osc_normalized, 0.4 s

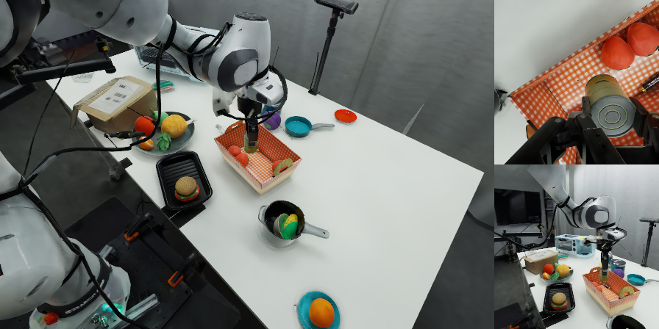R 552 -46 170, 0 -1 -100, 72 69 0, 42. Camera 99 -391 698, 51 41 -75, 62 -78 0

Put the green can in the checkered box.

[0.208, 0.086, -0.267, -0.001, 0.001, 0.076, 0.95]
